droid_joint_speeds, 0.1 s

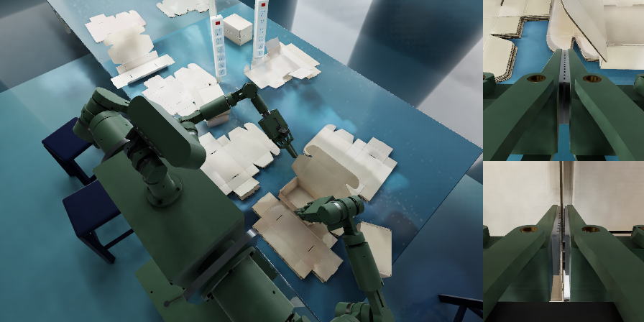R joints 144 -73 30 97 65 -89 -24, 386 -162 47, 0 37 -93, -100 1 0, 2. L joints -126 -103 111 -72 -46 81 58, 548 17 114, 7 -79 -61, -100 -6 -4, 0. Camera -30 -261 1033, 36 38 -85, 73 -68 0

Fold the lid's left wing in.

[0.00, 0.00, 0.00, 0.00, 0.00, 0.00, 0.00, 1.00, 0.02, -0.08, 0.06, 0.04, 0.07, -0.07, -0.03, 1.00]
